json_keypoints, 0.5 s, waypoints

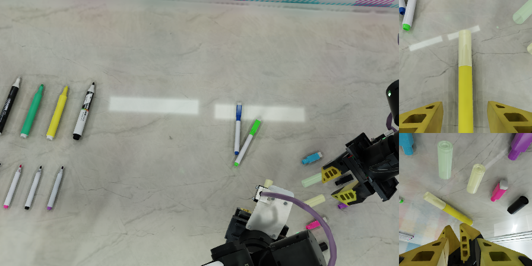R 307 -225 96, -22 50 -84, -81 -57 -13, 22. L 251 -103 40, 57 -17 -80, -31 -95 -2, 37. Camera 149 3 755, 35 1 -94, 4 -100 0
{"right": {"points": [333.7, -284.8, 196.6, 324.0, -212.7, 98.8, 289.9, -236.7, 93.6]}, "left": {"points": [182.6, -82.0, 136.7, 242.0, -129.7, 39.7, 259.7, -75.6, 40.6]}}

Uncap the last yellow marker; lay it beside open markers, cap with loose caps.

{"right": {"points": [333.7, -284.8, 196.5, 323.4, -213.2, 98.7, 290.5, -236.3, 93.6]}, "left": {"points": [182.6, -82.1, 115.8, 241.4, -130.0, 18.5, 259.3, -75.4, 19.4]}}
